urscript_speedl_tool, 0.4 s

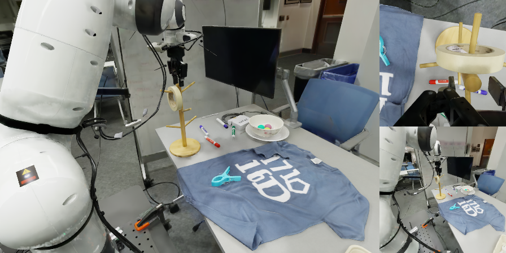R -70 265 896, -2 100 -3, -52 2 85, 50. Camera 619, -4 48 88, 100 7 0

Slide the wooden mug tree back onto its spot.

speedl(in_tool([-0.001, 0.001, 0.029, 0.01, 0.00, 0.00]), a=5)
rq_move(109)
